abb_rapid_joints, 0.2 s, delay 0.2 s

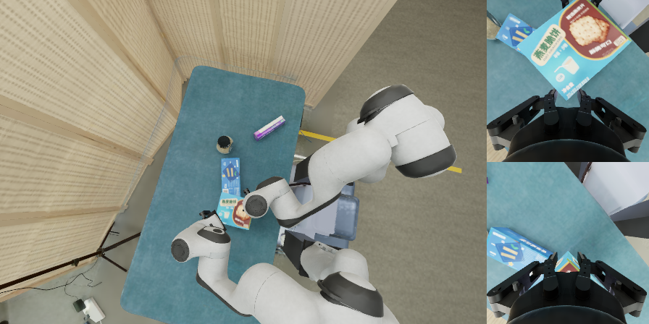R joints 16 5 22 -143 -5 145 132, 368 36 130, 0 -3 -100, -71 70 -2, 44. L joints 4 14 -10 -125 -14 131 94, 517 158 144, -15 -21 -97, -71 70 -4, 44. Camera 411 38 1092, 5 -18 -98, -98 -22 0
T_ROB_R: MoveAbsJ [16.3,4.5,21.7,-142.6,-5.4,145.5,131.8], vmax, fine, tool0;
T_ROB_R: g_MoveTo 44.2;
T_ROB_L: MoveAbsJ [4.2,14.3,-10.1,-125.0,-13.7,130.8,94.1], vmax, fine, tool0;
T_ROB_L: g_MoveTo 44.0;

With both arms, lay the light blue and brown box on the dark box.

T_ROB_R: MoveAbsJ [11.3,5.3,18.5,-139.3,-2.7,144.1,118.7], vmax, fine, tool0;
T_ROB_R: g_MoveTo 43.9;
T_ROB_L: MoveAbsJ [0.1,19.4,-11.5,-117.7,-13.6,127.1,84.8], vmax, fine, tool0;
T_ROB_L: g_MoveTo 43.7;
